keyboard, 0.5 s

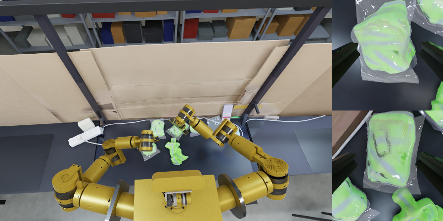R 88 1238 583, 4 94 33, 75 19 -64, 90. L -136 1237 445, -9 98 18, 91 0 42, 91. Camera 1292, 0 86 51, 100 1 0

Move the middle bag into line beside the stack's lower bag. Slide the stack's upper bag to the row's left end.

R> d1 f16 w4 L> a3 f19 w3 q1
